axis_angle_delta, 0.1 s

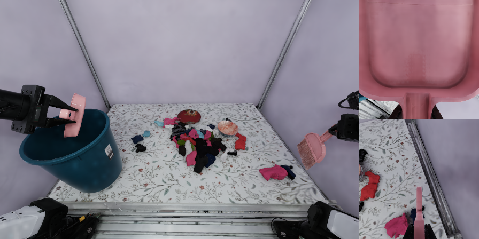R 214 -480 275, 66 -18 -73, -28 -96 -2, 8. L 185 311 361, 61 -36 -70, 71 -15 69, 25. Camera -92 8 579, 77 2 -64, 2 -100 -1

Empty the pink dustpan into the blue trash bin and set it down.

right gripper: 0.0
left position: 0.1 -0.1 -0.3; rotation: 0.65 -0.40 -0.64 15.7; gripper: 0.0
